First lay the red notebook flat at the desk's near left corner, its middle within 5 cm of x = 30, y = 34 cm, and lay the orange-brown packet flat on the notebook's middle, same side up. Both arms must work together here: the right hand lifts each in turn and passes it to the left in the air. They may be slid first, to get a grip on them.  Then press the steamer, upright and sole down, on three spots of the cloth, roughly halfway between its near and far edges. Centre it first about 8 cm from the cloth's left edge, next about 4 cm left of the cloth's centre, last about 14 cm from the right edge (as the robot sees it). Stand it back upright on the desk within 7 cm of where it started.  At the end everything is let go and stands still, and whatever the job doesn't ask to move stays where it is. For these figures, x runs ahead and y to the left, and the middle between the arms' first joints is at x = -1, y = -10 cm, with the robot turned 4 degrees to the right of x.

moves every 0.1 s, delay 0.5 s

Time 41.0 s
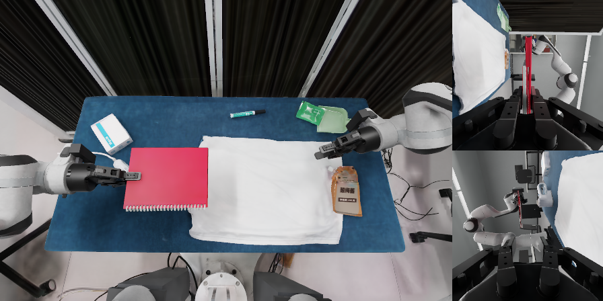C568 R572664315404504473505600496038e604582252 L442656295600506502506400500011e418554242

R508509507492513496509 L456507492
R507508506491515495507 L451507490500502501490
R504506503493512496500 L460507494
R504504501493513496500 L458507493500502501490
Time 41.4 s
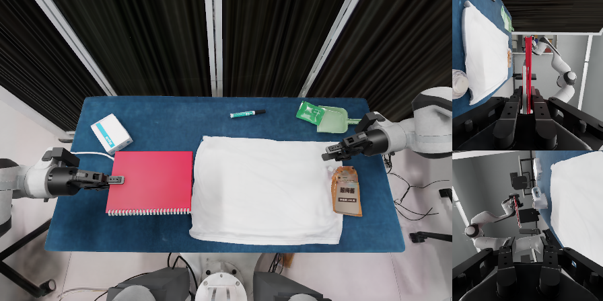C568 R577667315403507478510599488038e606582251 L431656292600507503507400500011e415555243

R503505501492514495500 L456507492
R504506501491515494500 L451507490500503501490
R502505500493512496500 L460507492
R502505500493512496500 L457510492499502501490
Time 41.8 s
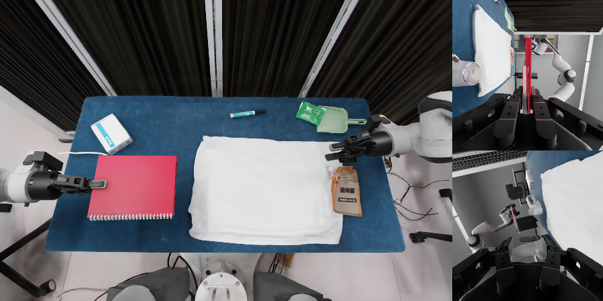C568 R580669317402512487514597479047e606581249 L420657289600509503509400500011e411557245

R502506501492514495500 L456512490499502501490
R503508502491515494500 L451513489500502502490
R501507500493512496500 L460511491
R501506500493512496500 L459514491
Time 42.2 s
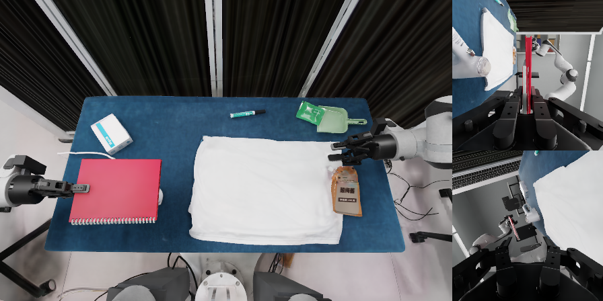C568 R582670318402518496518594470047e604576247 L409657287599510503510401500011e407560246

R501506501492513495500 L458517490499503501490
R502508502490515493500 L453521488499503502490
R500507501493512495500 L462518491499503501490
R499506500493512495500 L461522490500503501490
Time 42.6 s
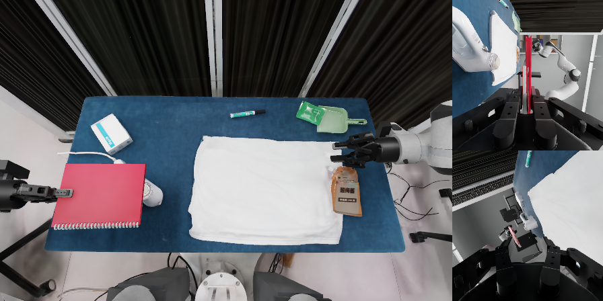C568 R584671318403524504520590461047e602572244 L398659284599513503512401500011e402563248

R499507500492512494500 L461526490500503502490
R500509501490514493500 L458531488500504502490
R499507501493511495500 L466525491499504501490
R499506500492512495500 L467529491499503501490
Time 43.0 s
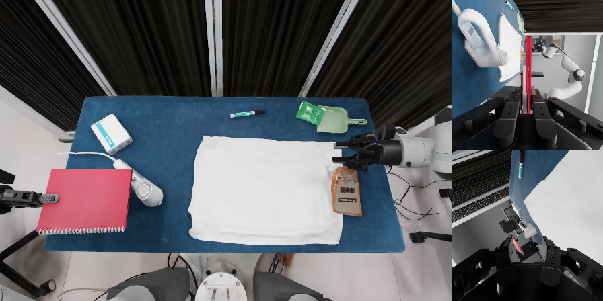C568 R586672318405530512521585451047e599568241 L388662281599515504515401501011e396568250

R500507500492513494500 L467532491500503501490
R501509500490514493500 L465537490500504502490
R501509500489515492500 L469544491500504502490
R501508500488516492500 L474551493500504501490
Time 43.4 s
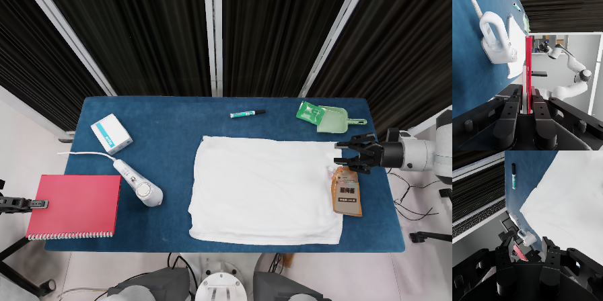C568 R587673318409538519521579443047e595564239 L378668278598518504518402500011e391574252

R500507499490515492500 L481550495500504501490
R501508499489517491500 L488553498500504501490
R501509498487518490500 L493553500500503501490
R500508498490514493500 L494540502
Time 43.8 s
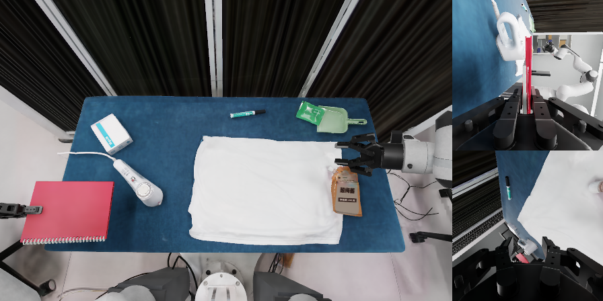C568 R588674319415546525520572434047e591560236 L370676275598520504520402501011e385581254

R500507497489515493500 L495534503
R501508498488517492500 L494529504
R504510498486520489500 L493527505
R503510498485520488500 L493526505
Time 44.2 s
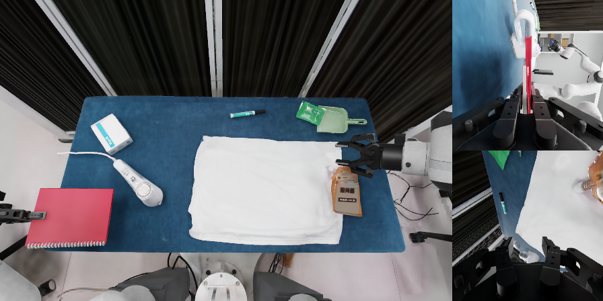C568 R590676319424557530516562423047e586556233 L366688273598520503520402501011e380590256

R501509497485520488500 L493521505
R501509496485520488500 L493517505
R502510494484519488500 L493513506
R503512492483518487500 L493510506
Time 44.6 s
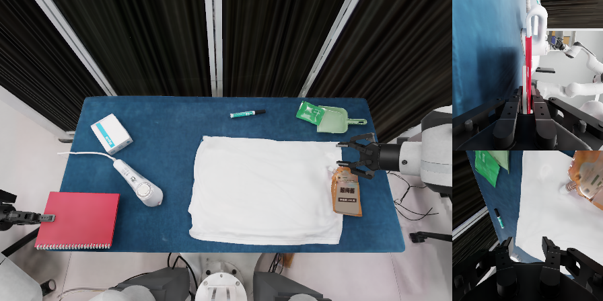C568 R591677319434568533509551414047e580552229 L367697273598520501520402502011e378596258

R504512493483518487500 L494509507
R504512494483518487500 L494509506
R504512494483518487500 L495509505
R504512495483518487500 L497507503
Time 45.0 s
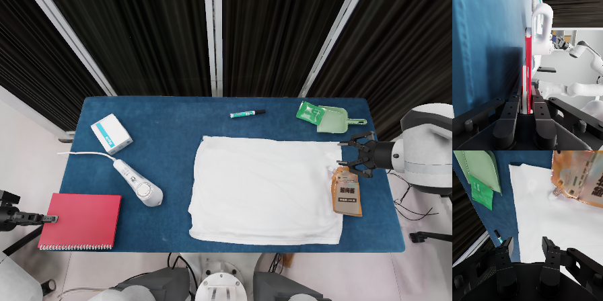C568 R593679320450579535494537407047e574550226 L366700272598520500520402502011e377599258

R504512495484518487500 L499505502
R504511496484518488500 L500502501
R505512496484518488500
R507512496484518488500 L500498500
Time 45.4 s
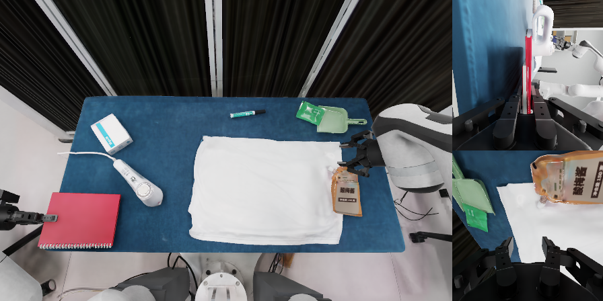C568 R595680320468590528479522405047e570549225 L365701273598521501521402501011e376599258

R507512498486517489500 L500497500
R506512501486515490500 L500497500
R505512503490509494500 L501497500
R505512505493505497500 L501498499
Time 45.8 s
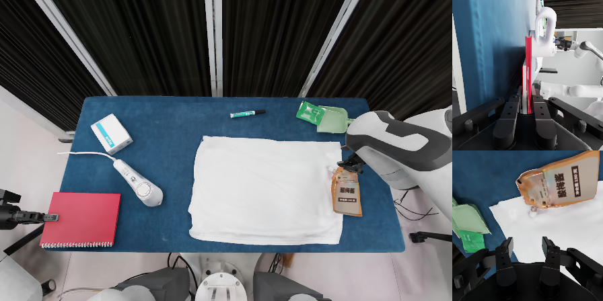C568 R596682319485597516462509408047e569549225 L365703274598521501521402501011e375601258

R505514506495501499500 L501498499
R506515505496500499500 L501498499
R505515505496499499500 L501498499
R504515506496499499500 L501498499
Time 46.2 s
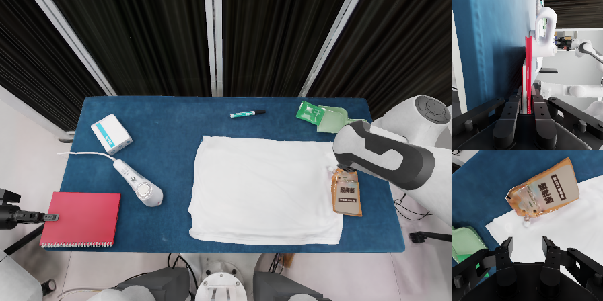C568 R597682317498600505446503416047e568549226 L365703274598521501521402500011e375602258

R502515505497499500500 L501498499
R501513504 L501498499
R500509502 L501498499
R500504501 L501498499
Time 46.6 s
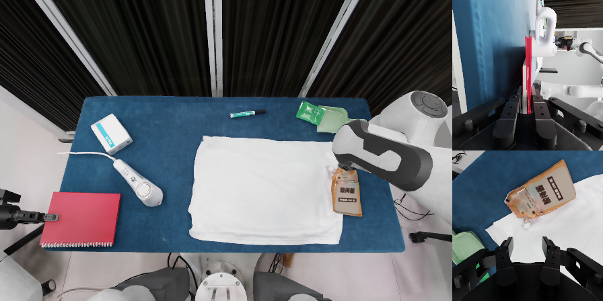C568 R598682317500600503444502417047e568549226 L365703274598521501521402500011e375602258

L501498499
R499496499 L501498499
R499495498 L501499499
R499496497
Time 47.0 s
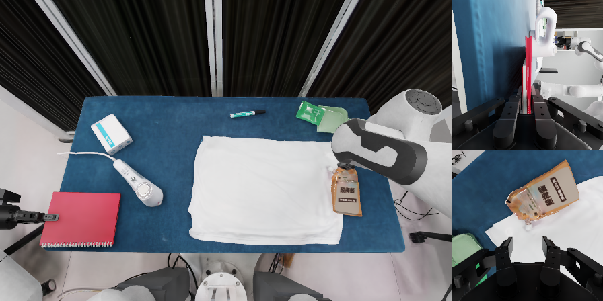C568 R598685318500600500444500417047e569550230 L365703274598521501521402500011e375601258

R498496497
R498496497
R498496497
R499496497
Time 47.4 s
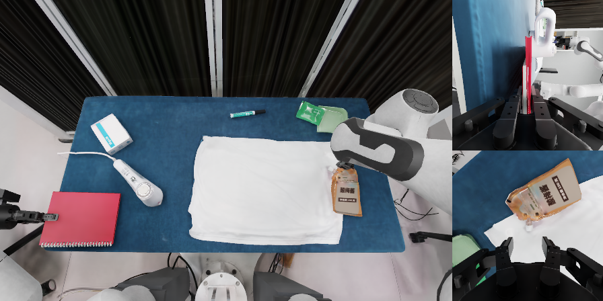C568 R599687319500600499444499417047e570551232 L365703274598521501521402500011e375601258

R499497497
R499498496
R499499495
R499500496
R499501497
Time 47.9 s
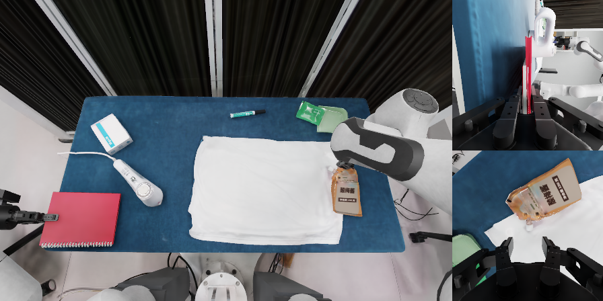C568 R599686319500600500444500417047e570551231 L365703274598521501521402501011e375601258

hold
hold
hold
hold
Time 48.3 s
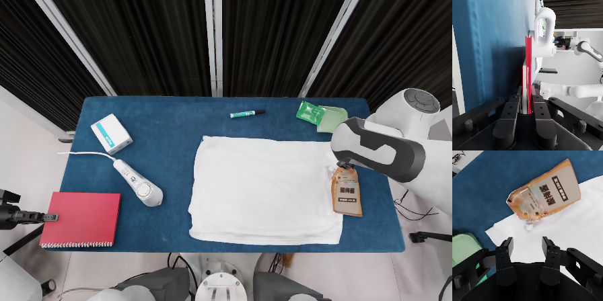C568 R598685318500600500444500417047e569551230 L365703274598521501521402501011e375601258

hold
hold
hold
hold
